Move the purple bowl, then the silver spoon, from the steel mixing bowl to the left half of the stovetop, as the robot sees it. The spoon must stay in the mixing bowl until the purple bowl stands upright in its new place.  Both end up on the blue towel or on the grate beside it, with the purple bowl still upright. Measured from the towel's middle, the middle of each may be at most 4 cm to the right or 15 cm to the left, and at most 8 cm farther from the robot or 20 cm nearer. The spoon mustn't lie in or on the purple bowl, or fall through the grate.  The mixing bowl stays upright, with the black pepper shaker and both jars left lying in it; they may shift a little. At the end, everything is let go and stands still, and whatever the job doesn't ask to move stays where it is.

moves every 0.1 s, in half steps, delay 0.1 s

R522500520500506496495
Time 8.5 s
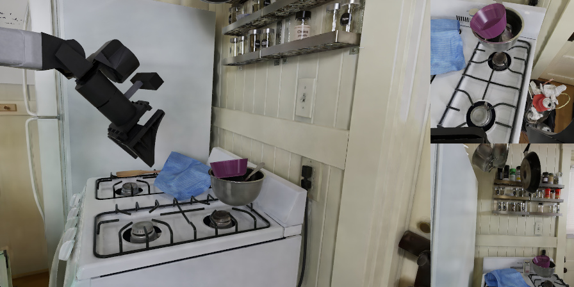C511 R461541397554569548565502424074

R543500539502512492495
R561504555500516492493
R561518557496520494500
R563520555496522494500
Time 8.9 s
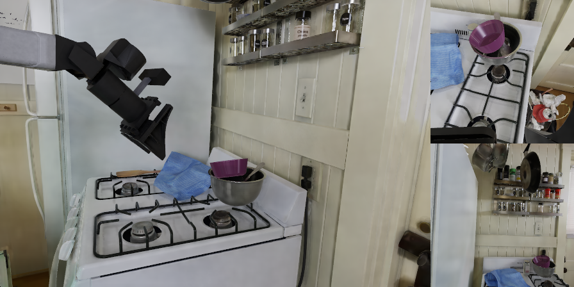C511 R468539404560564547562500421064

R565516555496524492496
R567512555498524492494
R567514555498524490500
R565516553496524492496
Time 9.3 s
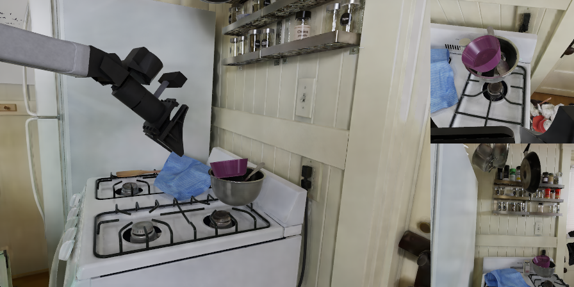C511 R477539413567561543555498416054

R565518555496524492493
R563518553496524492500
R544518535496518494500
R536518530496516494495
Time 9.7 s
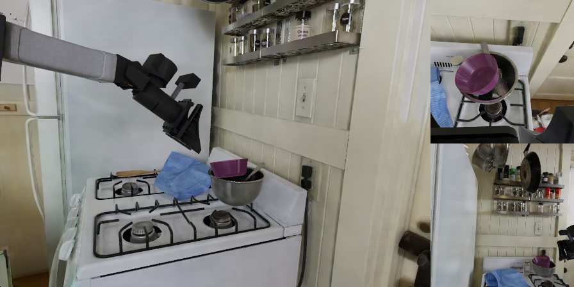C511 R489539424575556535545495411051

R534516528498514494495
R534516534498514496500
R528524530496512498500
R522528524494510500500
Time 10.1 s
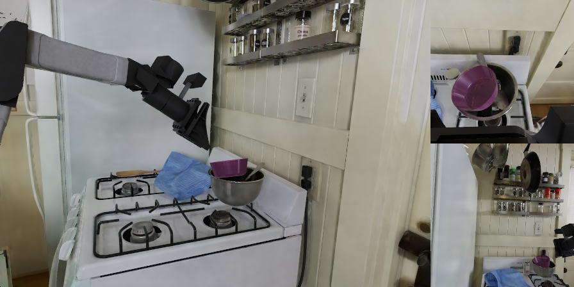C511 R494538428579552531540495408045

R516530518494508500500
R514528516494506500500
R512526516494506502500
R514526518496506502500
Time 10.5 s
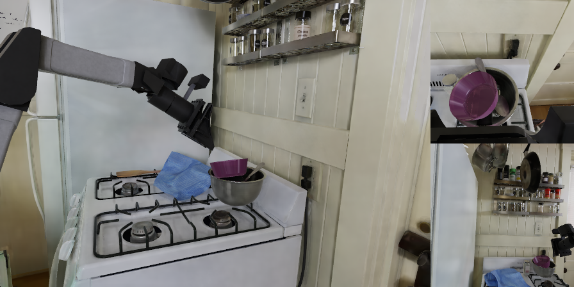C511 R497538430581551528536494407045

R512528520496506502500
R510532516494506502500
R504534512494504502500
R500532508494502504500
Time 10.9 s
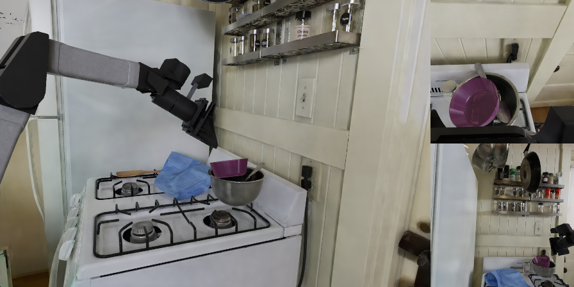C511 R500537433583549527534494406045

R500530506494502504500
R500530508494502504500
R500530508494502504500
R498528506494500504500
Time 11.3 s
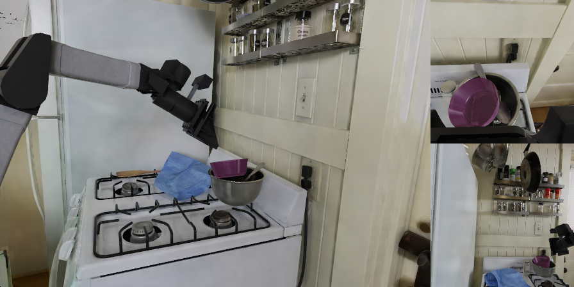C511 R500538433583549526533493406045

R498518502
R498506498
R498502498
hold
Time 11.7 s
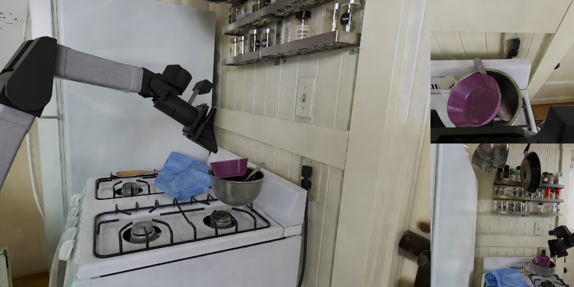C511 R500541434582551525533492406045

R512502502
R526504506
R548506513500500498500
R564508517
R570512513500498498500
